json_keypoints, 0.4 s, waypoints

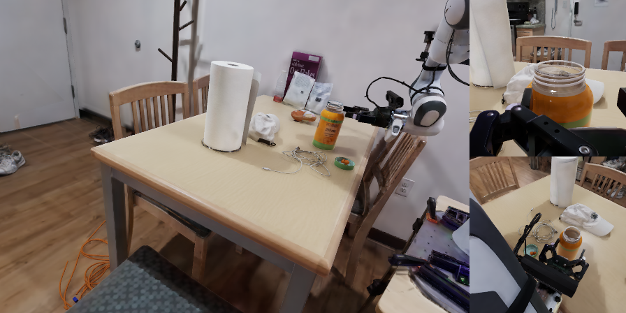R 536 -262 160, 86 51 -3, 51 -86 1, 88. Camera 137 826 408, 58 -69 -43, -71 -69 14
{"arm": {"points": [433.6, -323.5, 163.3, 508.6, -215.5, 159.7, 564.2, -308.1, 160.4]}}

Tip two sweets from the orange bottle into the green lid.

{"arm": {"points": [397.8, -369.4, 171.7, 470.7, -259.9, 171.5, 528.1, -351.2, 171.1]}}
